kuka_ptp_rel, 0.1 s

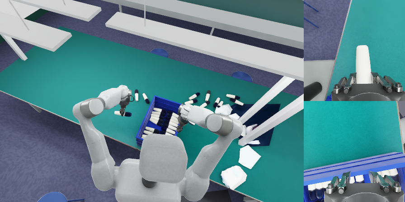R joints 81 73 -139 106 -79 32 27, 431 -205 246, 3 0 -100, -90 43 -3, 44. L joints -68 -69 130 -82 123 -19 -60, 517 272 261, -7 14 -99, 100 0 -8, 33. Camera -108 1 1444, 55 3 -83, 9 -100 3

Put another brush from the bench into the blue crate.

R: PTP_REL {A1 0.00, A2 -0.34, A3 -0.87, A4 0.60, A5 0.64, A6 0.17, A7 -1.09}
R: GRIP(50.2)
L: PTP_REL {A1 0.17, A2 -1.47, A3 -0.87, A4 -0.55, A5 0.71, A6 0.56, A7 0.23}
L: GRIP(19.8)
